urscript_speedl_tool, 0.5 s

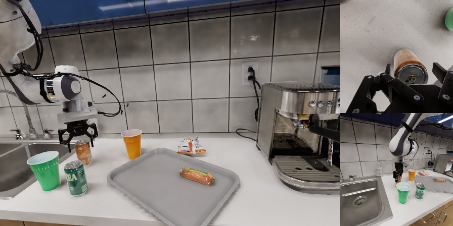R -402 320 706, -1 100 -4, -86 -2 -51, 82. Camera 395, -2 26 97, 100 7 0

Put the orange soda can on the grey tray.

speedl(in_tool([-0.001, -0.001, -0.002, 0.00, 0.00, 0.00]), a=5)
rq_move(15)
